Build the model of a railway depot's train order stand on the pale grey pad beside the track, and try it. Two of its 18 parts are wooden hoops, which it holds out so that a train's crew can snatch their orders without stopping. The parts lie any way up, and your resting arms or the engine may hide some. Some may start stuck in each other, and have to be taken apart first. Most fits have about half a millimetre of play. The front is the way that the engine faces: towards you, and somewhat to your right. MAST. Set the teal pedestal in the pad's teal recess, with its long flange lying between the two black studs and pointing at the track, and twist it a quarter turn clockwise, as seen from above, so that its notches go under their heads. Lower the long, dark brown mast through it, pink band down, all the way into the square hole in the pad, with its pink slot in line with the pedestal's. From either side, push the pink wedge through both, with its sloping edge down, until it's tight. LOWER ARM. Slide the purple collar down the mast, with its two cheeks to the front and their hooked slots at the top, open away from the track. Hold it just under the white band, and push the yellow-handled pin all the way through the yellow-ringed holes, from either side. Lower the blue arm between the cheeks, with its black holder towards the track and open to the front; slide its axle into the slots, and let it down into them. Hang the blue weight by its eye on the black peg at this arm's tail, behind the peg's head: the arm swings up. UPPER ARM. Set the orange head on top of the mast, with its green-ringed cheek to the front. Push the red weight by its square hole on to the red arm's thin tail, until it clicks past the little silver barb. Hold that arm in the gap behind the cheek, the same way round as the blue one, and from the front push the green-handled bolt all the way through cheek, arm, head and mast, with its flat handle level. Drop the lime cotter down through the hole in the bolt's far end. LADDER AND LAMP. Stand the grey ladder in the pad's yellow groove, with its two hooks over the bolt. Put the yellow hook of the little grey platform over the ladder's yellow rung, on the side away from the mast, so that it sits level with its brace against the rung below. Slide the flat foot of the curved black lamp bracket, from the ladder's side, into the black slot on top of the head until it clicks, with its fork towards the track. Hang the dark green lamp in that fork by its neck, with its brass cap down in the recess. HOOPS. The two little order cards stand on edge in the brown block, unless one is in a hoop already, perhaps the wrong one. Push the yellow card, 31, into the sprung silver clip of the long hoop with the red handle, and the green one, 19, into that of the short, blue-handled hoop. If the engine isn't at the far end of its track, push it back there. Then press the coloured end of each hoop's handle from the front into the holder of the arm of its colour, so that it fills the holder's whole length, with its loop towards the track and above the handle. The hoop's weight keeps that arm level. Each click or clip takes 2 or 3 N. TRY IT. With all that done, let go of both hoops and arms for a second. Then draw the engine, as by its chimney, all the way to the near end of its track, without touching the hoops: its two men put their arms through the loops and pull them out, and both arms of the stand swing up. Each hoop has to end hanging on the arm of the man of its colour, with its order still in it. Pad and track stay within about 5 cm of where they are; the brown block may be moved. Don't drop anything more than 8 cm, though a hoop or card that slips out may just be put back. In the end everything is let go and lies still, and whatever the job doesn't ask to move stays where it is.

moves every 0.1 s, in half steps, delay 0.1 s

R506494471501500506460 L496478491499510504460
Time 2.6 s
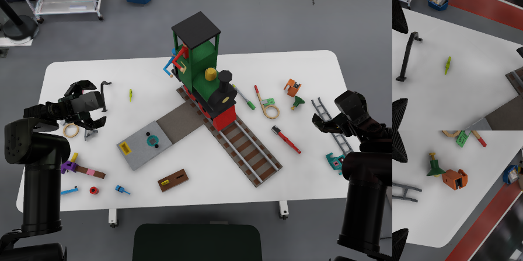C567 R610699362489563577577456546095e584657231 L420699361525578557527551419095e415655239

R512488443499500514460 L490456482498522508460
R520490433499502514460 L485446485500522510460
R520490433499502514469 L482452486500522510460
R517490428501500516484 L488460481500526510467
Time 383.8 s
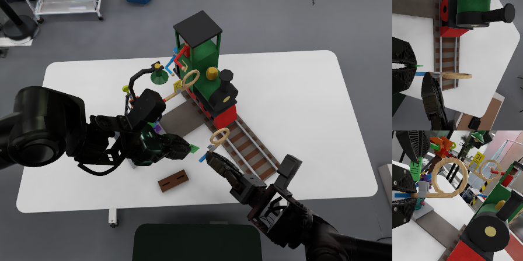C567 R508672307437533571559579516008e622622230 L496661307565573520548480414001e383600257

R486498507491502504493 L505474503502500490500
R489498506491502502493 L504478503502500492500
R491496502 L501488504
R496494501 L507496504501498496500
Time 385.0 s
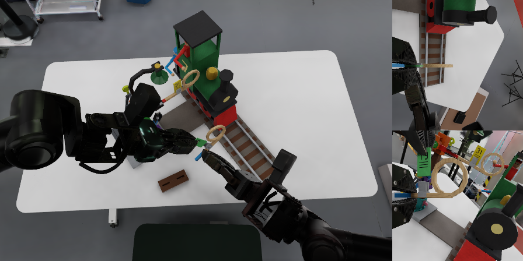C567 R505672308438536569558581509008e620623232 L500656308572566522547476415001e382601256

L505504503
L509510504500498498500
L510514502
L508514500
L508512500
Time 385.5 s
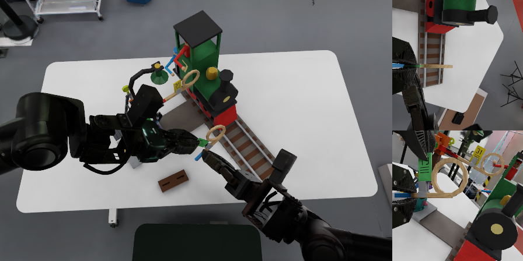C567 R505672308438536569558581509008e620623232 L502658309573565522548476415001e383602256

L508512502
L508510500
L508512500
L508514500
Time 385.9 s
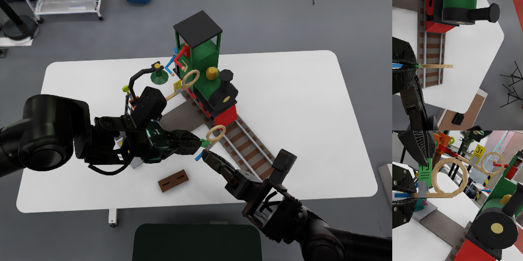C567 R506673308438537569558581509008e620623232 L503660309573565523548476416001e384603257

L506512499
L504506499
hold
hold
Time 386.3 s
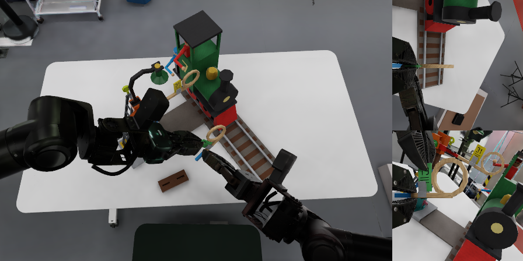C567 R506673308438537569558581509008e620623232 L504661309573565522548476415001e385604258

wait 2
L502502498500500502514
L500502498500500502514
L500500498500500500511
R504506501 L498498502500500500505
R504506501
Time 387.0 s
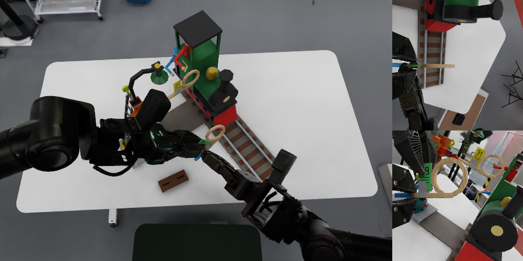C567 R505672308437536569557581510008e620623232 L504662309572565522548476416013e385604258

R504506501
R502504500
hold
hold
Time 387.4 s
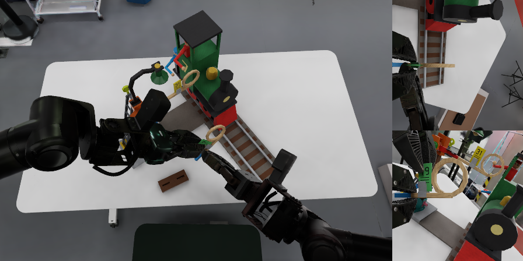C567 R505672308438536569558581509008e620623232 L504662309572566522548476415014e384604258

hold
L483484494
L468470489
L447470489504494499500
L435480489509486498500
R493476515500502512493 L440516492513478499500
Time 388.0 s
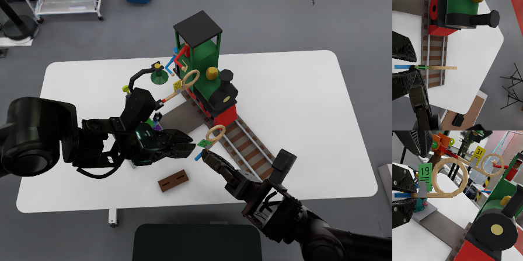C567 R505672308438536569558581509008e620623232 L496657308572565526550477417014e380601252

R487450532499504526493 L452546496515472497500
R489452532499504522493 L472548488509482498500
R487458534499504522493 L470550488508480500500
R482456537498506530493 L464552499515474497500
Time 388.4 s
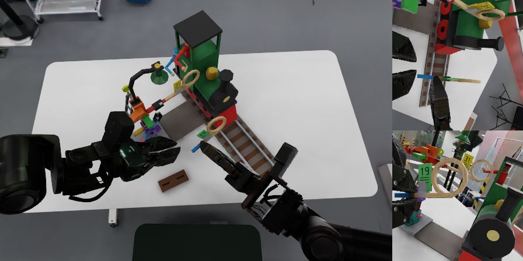C567 R503666313435529570546589506008e620624233 L487663309567560544563485424014e373602239

R488468530500504520493 L474548487505482497500
R488500528500504520493 L472550486504482499500
R484522538498506530493 L467548501515474497500
R490524527498504520493 L474550487506482499500
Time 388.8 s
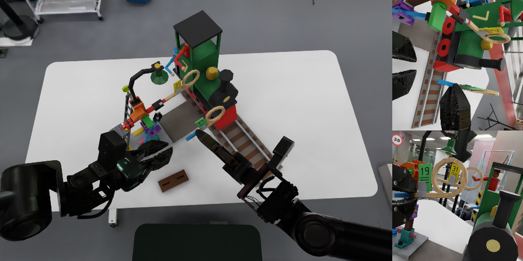C567 R500662319433517572529596504008e617627235 L481670310559553560575491434014e372605232

R491536523499504516493 L479546485504486499500
R488550526498504520493 L473536501511482498500
R487568526496504522493 L469552492509480498500
R488566526498504520493e456552495 L473548490509480498500
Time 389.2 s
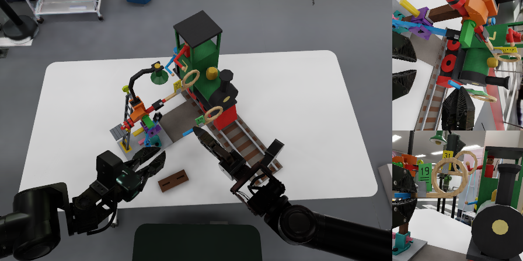C567 R498670325433508574514599502008e611635236 L475679310551548572583495445014e372609229

R490568527498504520493e452552494 L473550490509480498500
R490570527496504520493 L475550493509480498500
R494544517498504510493 L467558493511476498500
R498514508 L462562494515472497500
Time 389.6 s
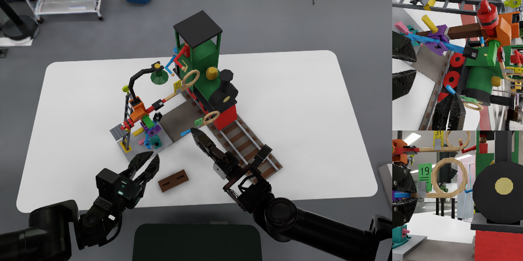C567 R496683329434501575501600500008e602644236 L468687311539541583591498459014e374616229

L478548489509482498500
R500496500 L484544490507486497500
R500496500 L478534499511482496500
L478544496509482498500
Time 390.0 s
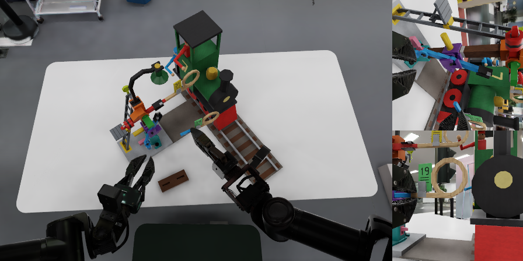C567 R496684330435501576501600500008e601645236 L461695311526533591596499473014e379626230

L489528496504490499500
L497518505502494498500
L499512516
L503512515502498498500
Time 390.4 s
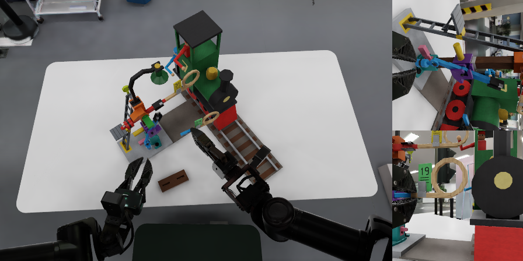C567 R496684330435500576501600500008e601645236 L459701311519529594598499480014e383632230

L501510513502496500500
L502508511
L502508511
L500510512502498498500
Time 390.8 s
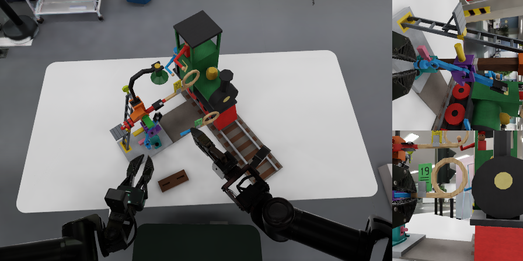C567 R496684330435500576501600500008e601645236 L458703314517528594598500482014e385634231

L502506511
L503504505
hold
hold
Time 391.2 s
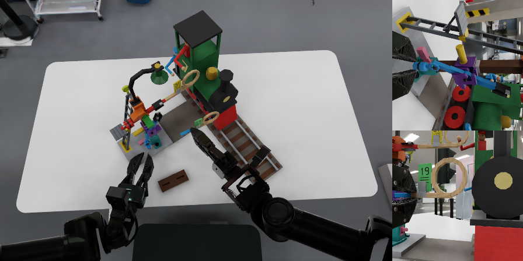C567 R496684330435500576501600500008e601645236 L458704316516527595599500483014e386636232

L505500497
L505500497
hold
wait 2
L500500500500500500518
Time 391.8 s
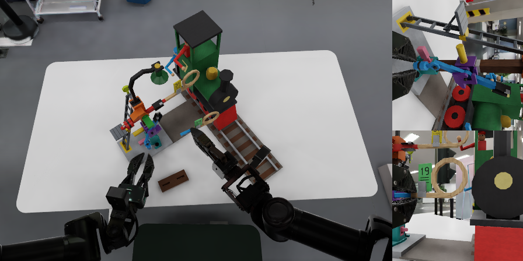C567 R496684330435500576501600500008e601645236 L458704316516527595599499483014e386636232

L500500500500500500518
L500500500500500500514
L500500500500500500506
hold
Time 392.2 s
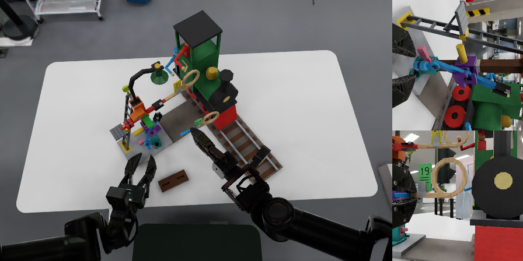C567 R496684330435500576501600500008e601645236 L458704316516527595599499483030e386636232

hold
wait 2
L502504511
L504506521500500502500
L503506525
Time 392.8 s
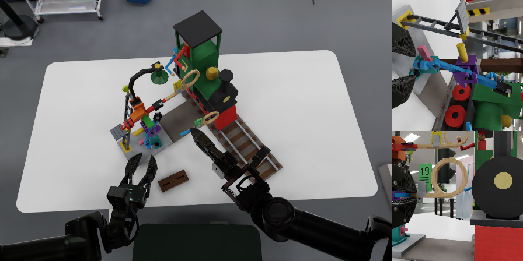C567 R496684330435500576501600500008e601645236 L459705317517527595599499483031e387636232

L501502523501498504500
L499504514
L500502512
L499504514
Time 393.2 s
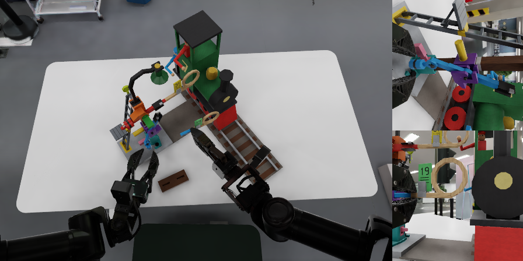C567 R496684330435500576501600500008e601645236 L460705320516527595599501484031e388637234

L501504516
L501504516
L498502510
L499502506
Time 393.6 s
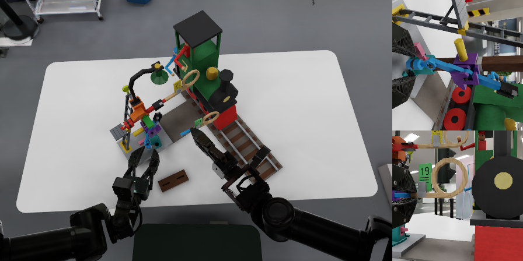C567 R496684330435500576501600500008e601645236 L460706322515527595599501484031e389638235

L497502504
hold
hold
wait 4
L500500500500500500469
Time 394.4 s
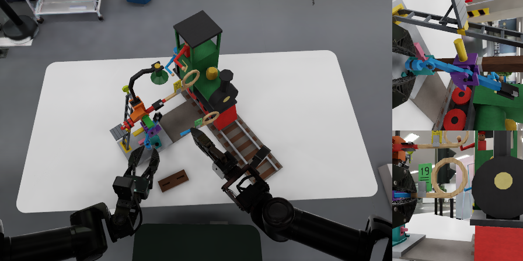C567 R496684330435500576501600500008e601645236 L460706323515527595599501484031e389638235

L500500500500500500469
L500500500500500500477
L500500500500500500485
L500500500500500500485
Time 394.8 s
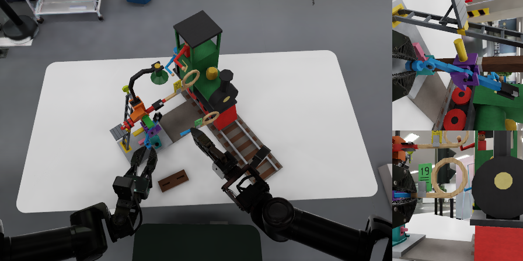C567 R496684330435500576501600500008e601645236 L460706323515527595599501484016e389638235

L500500500500500500485
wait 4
L489490492
L480480486502500498490
L477472483
L481470484
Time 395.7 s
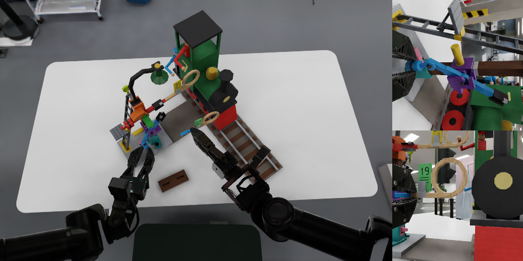C567 R496684330435500576501600500008e601645236 L457704322515527595599501484016e387636234

L484466487
L488464489
L491460492
L495460495
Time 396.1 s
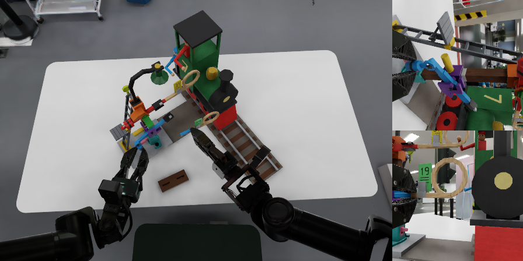C567 R496684330435500576501600500008e601645236 L454697319515527595599501484016e382631232

L498474498
L498490498
hold
hold
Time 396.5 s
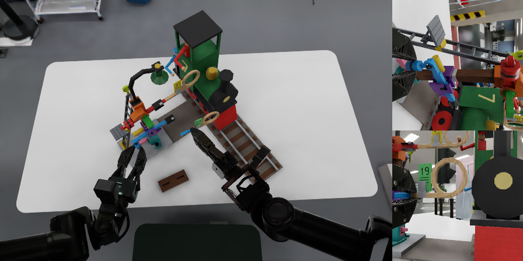C567 R496684330435500576501600500008e601645236 L454693319516526595599501484016e380628231

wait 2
R479494504499498504493
R462490504501496506493
R460488506501496506493
R481498514500500498493
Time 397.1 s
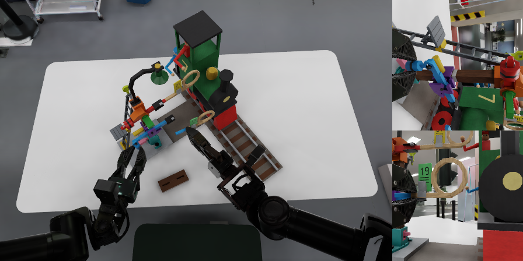C567 R491682330433498575498600501008e599646238 L454693319515526595599501484016e380628231

R494508521501502494493
R499508522501502494493
R499508514
R496504511
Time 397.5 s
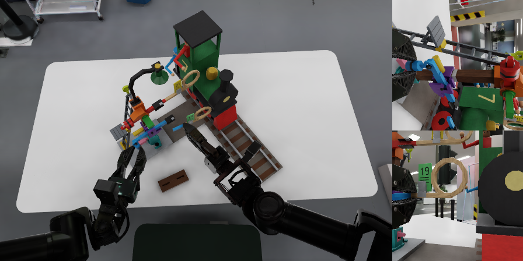C567 R490683334434499575501600501008e596647240 L454693319515526595599501484016e380628231

R492502511
R489500512
R489502514
R491502513
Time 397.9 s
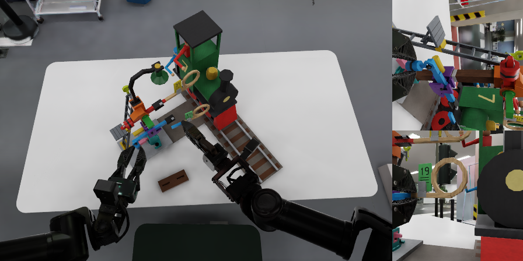C567 R489683336434499575501600501008e595647241 L454693319515526595599501484016e380628231

R496502507
hold
hold
hold
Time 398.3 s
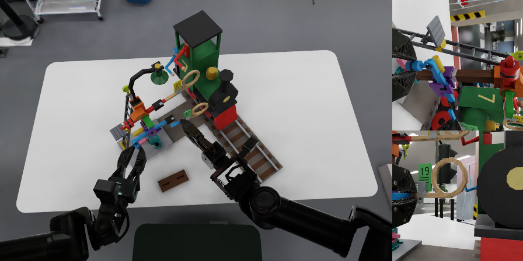C567 R488683337434500575501600501008e594648242 L454693319515526595599501484016e380628231

hold
R495500503
R493502507502502502493
R492500511
R491502513
R493500513
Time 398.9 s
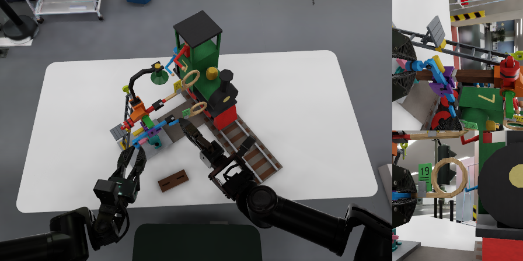C567 R487684338435499576500600502008e592648243 L454693319515526595599501484016e380628231

R491498513
R491500514
R491498514
R491498514
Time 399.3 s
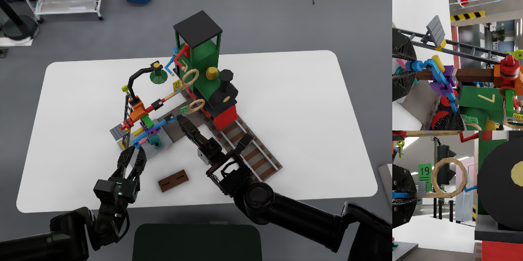C567 R485684341435499576500600502008e590649244 L454693319516526595599501484016e380628231

R491498513
R489498512
R489498512
R492498509
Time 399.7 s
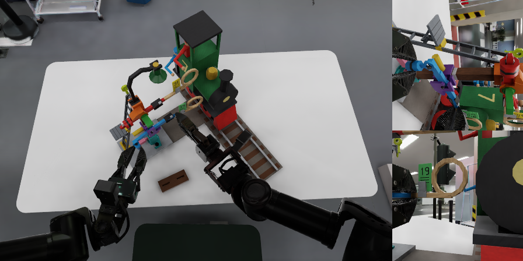C567 R484684343435499576500600502008e588649245 L454693318516526595599501484016e380628231

R495498505500506500493
R495498503500512502493
R495498503500514502493
R496498501500514500493
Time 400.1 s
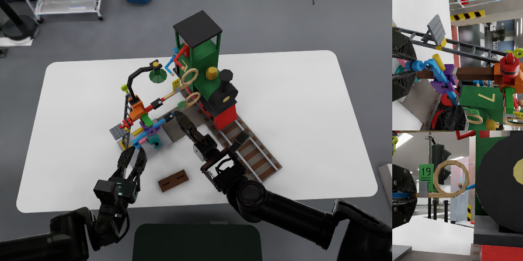C567 R483684344439498579500600502008e586651245 L454693318516526595599501484016e380628231

R499498496500508500493
R502498488
R502498490
R503500496
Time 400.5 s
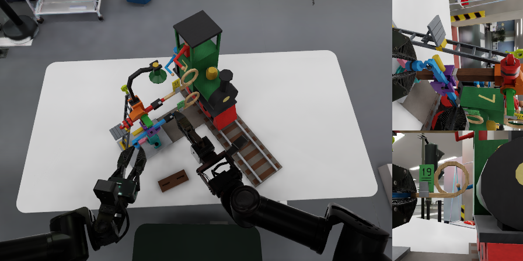C567 R483683344443499582500600502008e584652244 L454693319515526595599501484016e380628231

hold
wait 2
R500498498500500500540 L502500500500500500514
R500498498500500500540 L502500500500500500514
R500500500500500500536 L502500500500500500512
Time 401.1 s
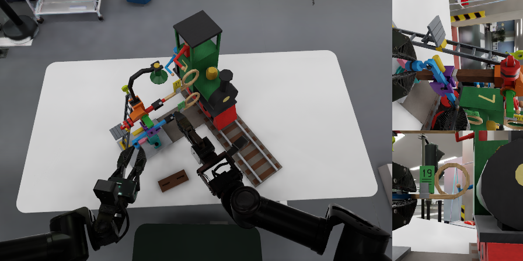C567 R483683343443498582500600502022e584652243 L453693319515526595599501484020e380628231

R502502500500500500518 L502500500500500500505
R502502500500500500507
hold
hold
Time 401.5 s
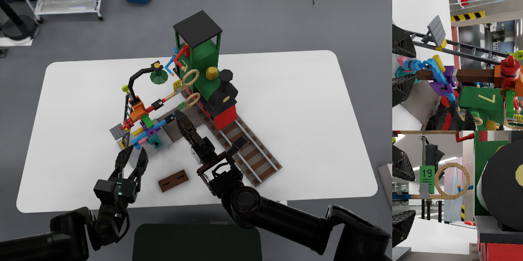C567 R483683343443498582500600502048e585652243 L454693319515526595599501484028e380628231

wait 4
R514500480 L497496483
R529500459 L495490466
R537484450503498496500 L491488445
R536464452503496495500 L487486434
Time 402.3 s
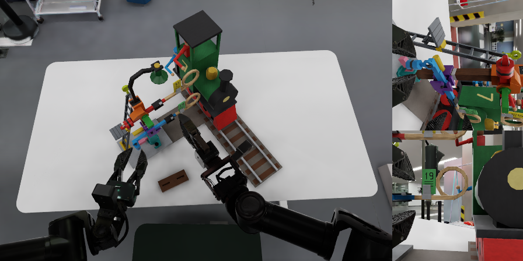C567 R487682339443498582500600502048e588651240 L453691315515526595599501484028e379627230

R527464467 L490492447
R517454487505496495500 L495500474
R509438498509494494500 L497500493
R511420506511494494500e531476500
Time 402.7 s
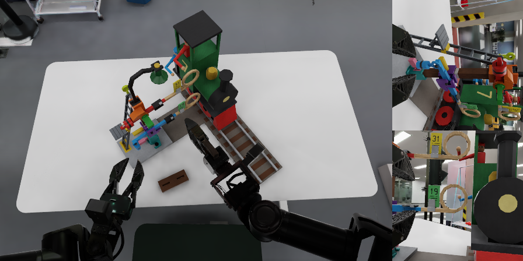C567 R492675334441498580504600505048e597647237 L452690307515526595599501484028e377624226

R507444506507496495500e519486496
R511444506509496494500
R511440504510494492500
R516420510514492491500
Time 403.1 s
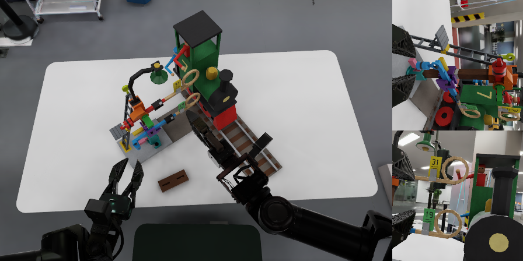C567 R494663334437496578508599511048e602643238 L452690307515526595599501484028e377624226

R511442508509494494500
R518446512515492489500
R522442511522486482500
R523450515519492486500
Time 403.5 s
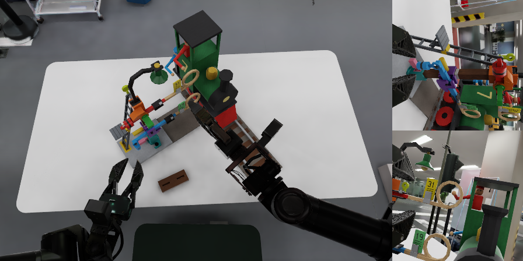C567 R496652336432494573514597520048e608636240 L452690307515526595599501484028e377624226

R525460515520490484500
R524466511522484480500
R542466525530484475500
R539472526530484475500
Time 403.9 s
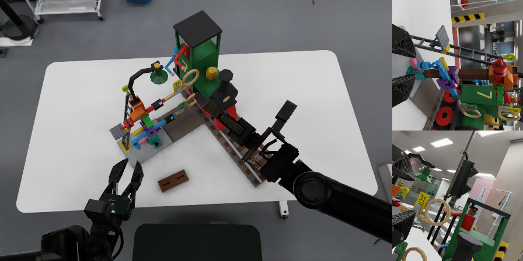C567 R501644338424493565523590537048e614627242 L452690307515526595599501484028e377624226

R540480525530486475500e515470507
R538482524529486477500e511476506
R538490524527484477500
R538494524527484477500
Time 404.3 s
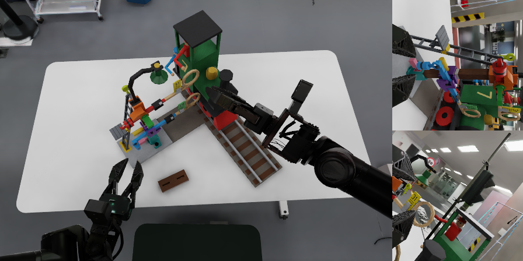C567 R508641341416494553530576557048e617621243 L452690307515526595599501484028e377624226

R539494526527486477500
R536498524527484477500
R536500522528484475500
R534502523527484477500
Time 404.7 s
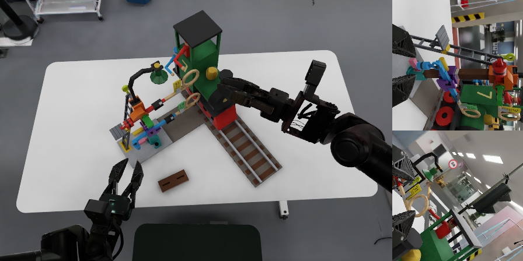C567 R515641345409499542534558574048e617617247 L452690307515526595599501484028e377624226

R530502521527484477500
R530506523527484477500
R530510521527484477500
R530514523527484477500
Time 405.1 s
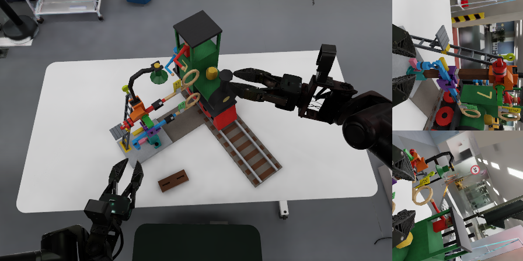C567 R522642348405508531532537587048e615614251 L452690307515526595599501484028e377624226

R530522521527482477500
R530526521527482479500
R525542519522486480500
R519548516518490483500
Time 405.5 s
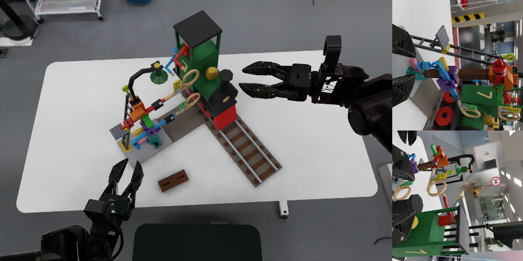C567 R529647352404518521524515596048e612614256 L452690307515526595599501484028e377624226

R512546511515490487500
R509534508510492492500e477522514
R493524507507496495500e479520512
R482518507
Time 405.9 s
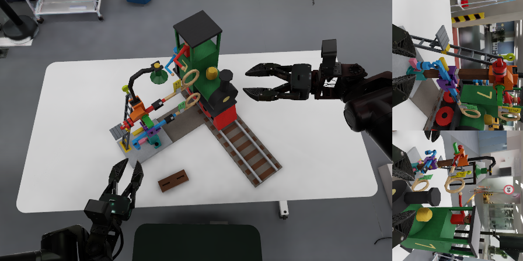C567 R532655354405524518519504598048e607617260 L452690307515526595599501484028e377624226

R481516504502498498500
R485516505503496496500
R485514503
R483510503
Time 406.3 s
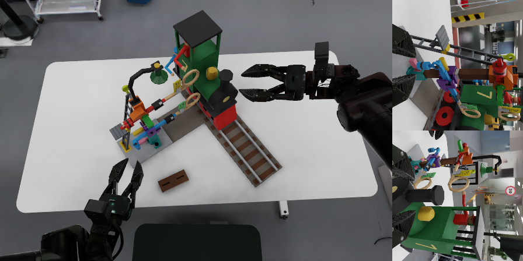C567 R530658355405525517518501598048e605619262 L452690307515526595599501484028e377624226

R485510503502498498500
R487512503
R490508500
R492504498
